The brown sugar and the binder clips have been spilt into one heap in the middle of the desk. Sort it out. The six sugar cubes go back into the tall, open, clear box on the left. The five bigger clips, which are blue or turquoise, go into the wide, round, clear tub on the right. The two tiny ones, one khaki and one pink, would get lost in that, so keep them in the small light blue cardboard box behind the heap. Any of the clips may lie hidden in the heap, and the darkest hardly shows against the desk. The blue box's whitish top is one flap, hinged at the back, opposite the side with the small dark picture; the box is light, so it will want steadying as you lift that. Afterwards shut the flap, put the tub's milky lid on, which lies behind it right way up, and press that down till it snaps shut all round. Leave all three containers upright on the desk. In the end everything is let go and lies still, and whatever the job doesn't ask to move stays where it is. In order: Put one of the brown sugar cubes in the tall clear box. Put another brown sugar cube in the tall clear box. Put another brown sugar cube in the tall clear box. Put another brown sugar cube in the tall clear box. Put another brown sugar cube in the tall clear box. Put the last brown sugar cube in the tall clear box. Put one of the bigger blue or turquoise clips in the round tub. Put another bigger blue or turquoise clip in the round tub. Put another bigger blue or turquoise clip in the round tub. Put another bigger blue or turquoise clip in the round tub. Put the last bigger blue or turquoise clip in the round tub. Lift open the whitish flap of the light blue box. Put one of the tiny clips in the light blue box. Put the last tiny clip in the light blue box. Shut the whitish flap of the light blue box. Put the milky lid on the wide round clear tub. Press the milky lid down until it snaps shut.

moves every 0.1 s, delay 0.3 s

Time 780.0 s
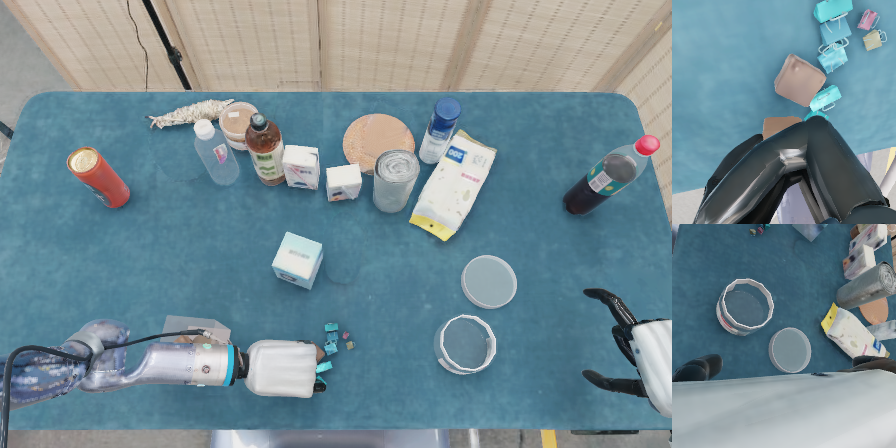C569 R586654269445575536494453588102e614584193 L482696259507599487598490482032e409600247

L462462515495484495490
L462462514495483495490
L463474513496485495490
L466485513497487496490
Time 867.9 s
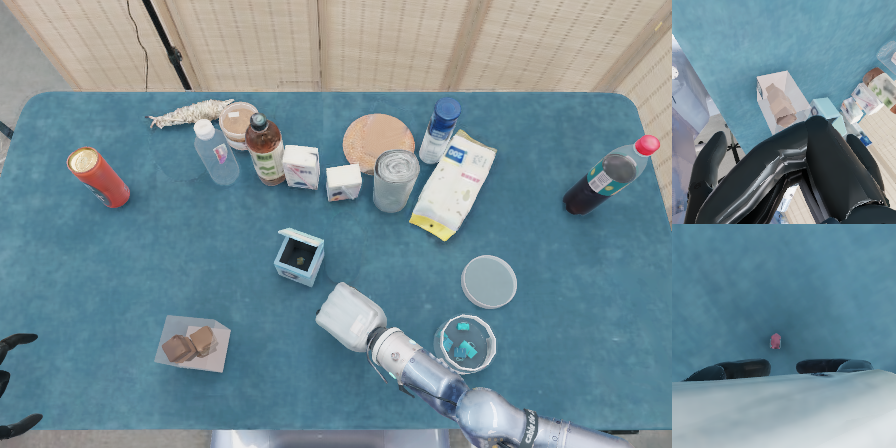C569 R504701280498600491416503554021e589625226 L396660255555576535499459591099e417626145

R501514493
R501511495
R501506498
R500505500
R500506501
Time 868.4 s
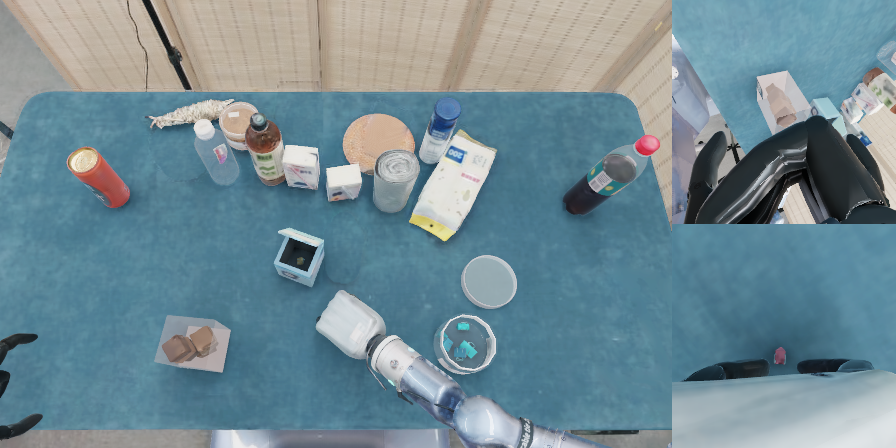C569 R504706277497600491416503554023e588629223 L396660255555576535499459591099e417626145

R501507500
R501506500
R501506500501500500485
R500506501501500500485
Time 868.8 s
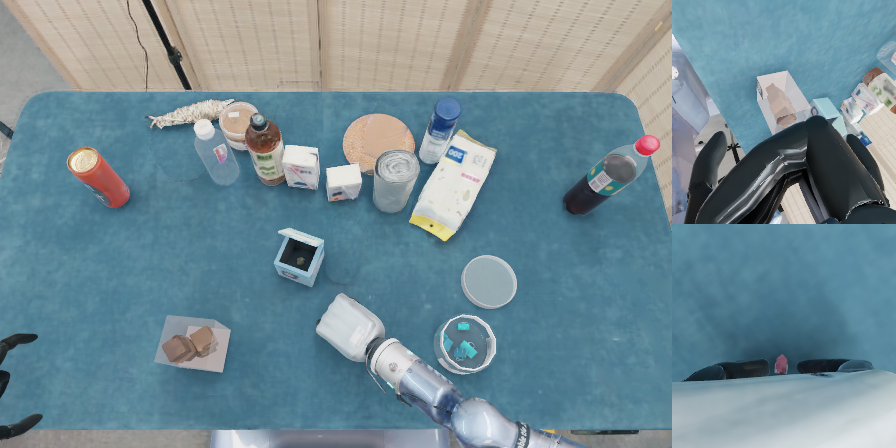C569 R504709277497600491416503554023e588631221 L396660255555576535499459591099e417626145

R501506500500500500483
R502504500500500500489
R503502500
R503502500
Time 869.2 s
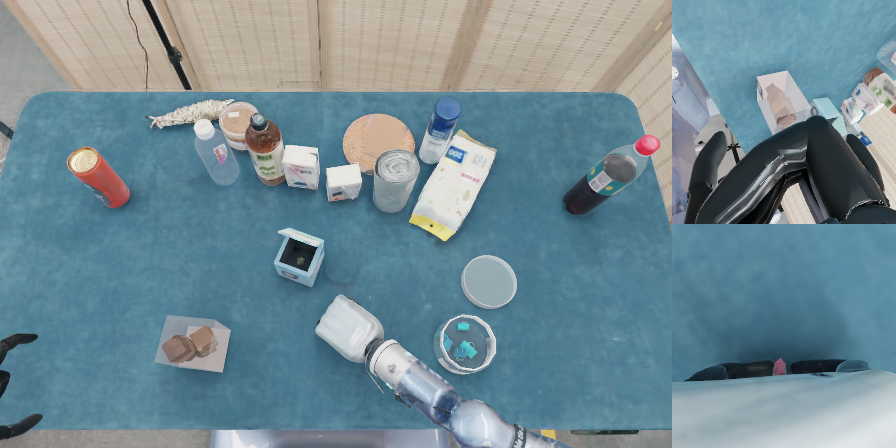C569 R504710277497600492416502554007e587634219 L396660255555576535499459591099e417626145

R503502500
R503502500
R503502500
R502502500
R502502500
R502502500
R502502500
R502502500
R502502500
R502502500
R502502500
R502502500
R502502500
R502502500
R499487505503499498497
R496471509506498496497
R488463518511496495497
R484466522514495494497
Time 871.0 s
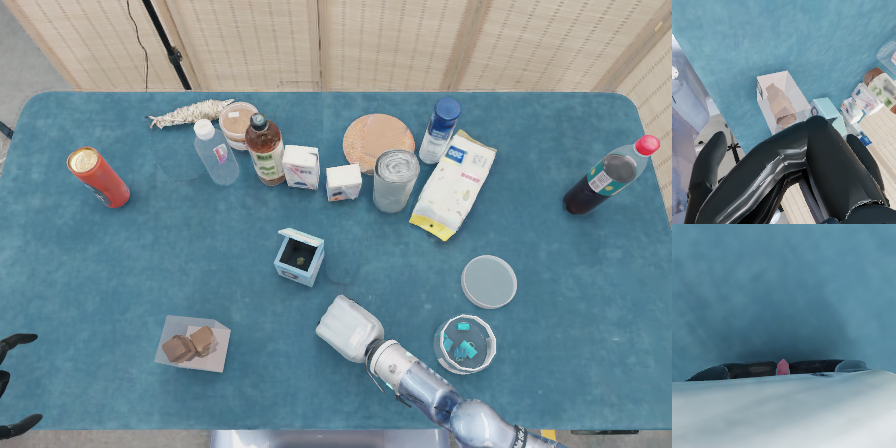C569 R504709278498600493416502554007e587632220 L396660255555576535499459591099e417626145

R482466524515495493497
R482466524516494493497e484481527
R481472525515494494497
R481478526515495494497
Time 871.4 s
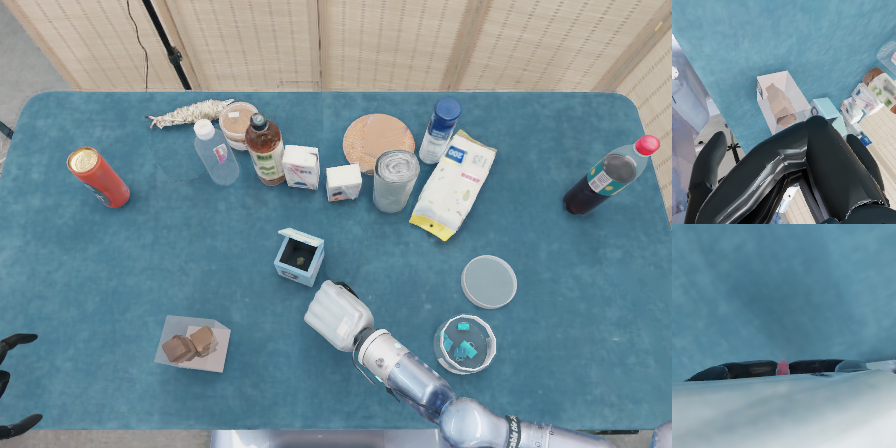C569 R499695286507599512412501548007e584625230 L396660255555576535499459591099e417626145

R486487516510497496497
R485493517509496497497
R483496522511496496497
R482496520510496496497
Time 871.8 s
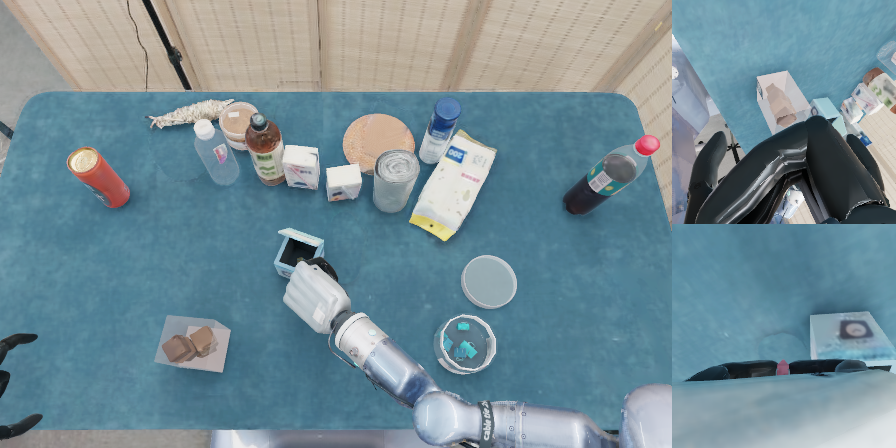C569 R493687295514594531410500543007e577621237 L396660255555576535499459591099e417626145

R484498515508496497497
R488499513506497498497
R489499509505498499497
R490498507504498499497
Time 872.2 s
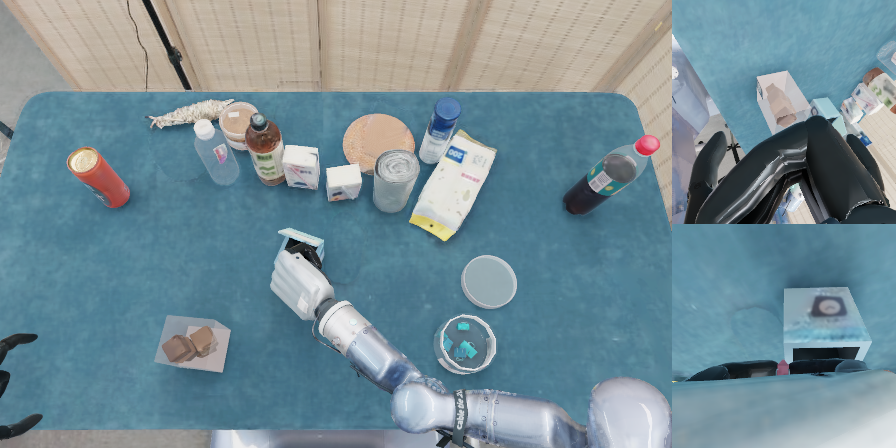C569 R488687304519588545408500538007e571624239 L396660255555576535499459591099e417626145

R491498506503498499497e491498504
R492498506503498499497
R493499505504498499497
R492499504503498500497
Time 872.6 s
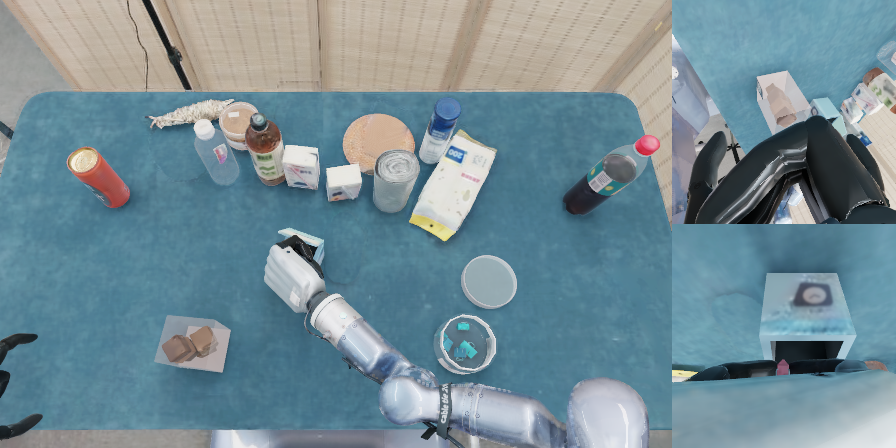C569 R486687308520585549407500537007e568626239 L396660255555576535499459591099e417626145

R492498504502499500497
R494498503
R495498500
R497497499e498496503
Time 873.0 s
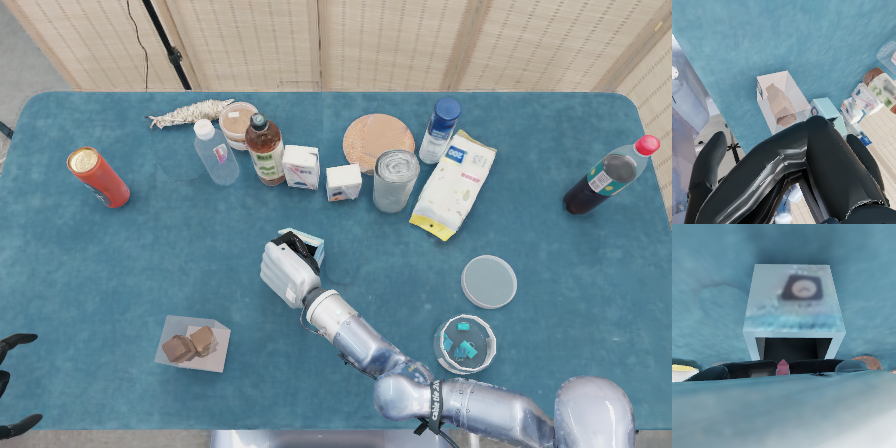C569 R484688310520582553406500535007e565626239 L396660255555576535499459591099e417626145

R496497499e498496504
R497498500
R498498499
R498498499
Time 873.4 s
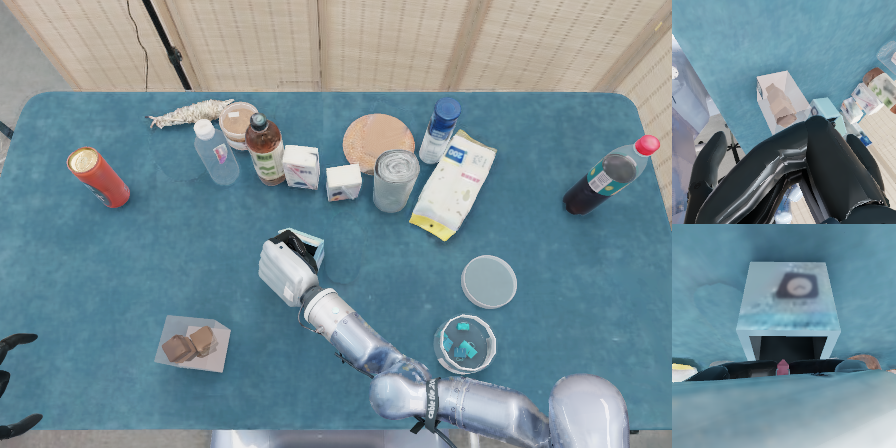C569 R484688310520582553406500535007e564626240 L396660255555576535499459591099e417626145

hold
hold
hold
hold
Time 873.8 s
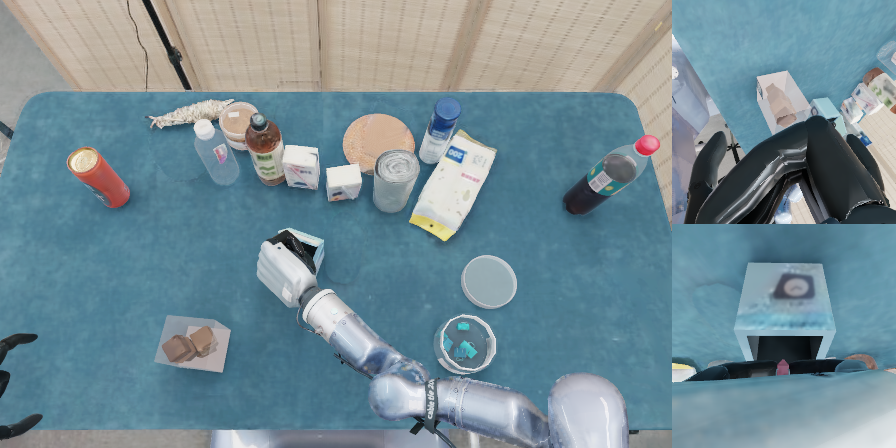C569 R483687310520582554406500535007e564626240 L396660255555576535499459591099e417626145

hold
R500506500
R500512500
R499509499501499499514
R499503499501499499514
R500501499500500500507
hold
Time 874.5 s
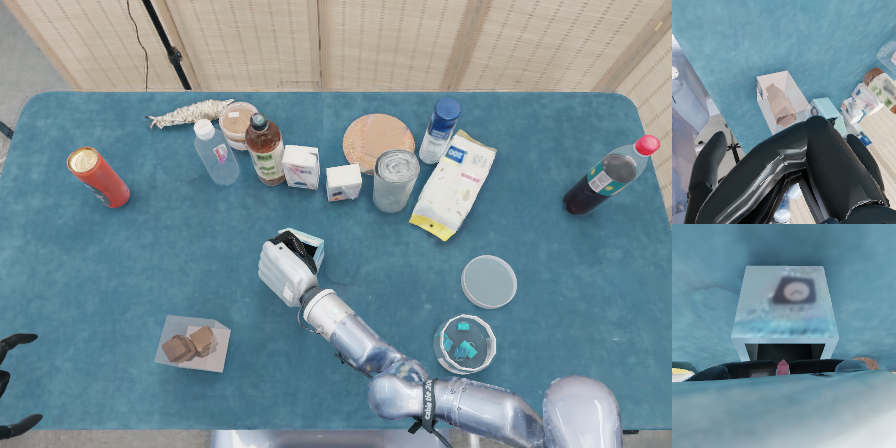C569 R483690311520582554406500535007e563627239 L396660255555576535499459591099e417626145

hold
hold
R500482494494500502506
R501464490488500504506
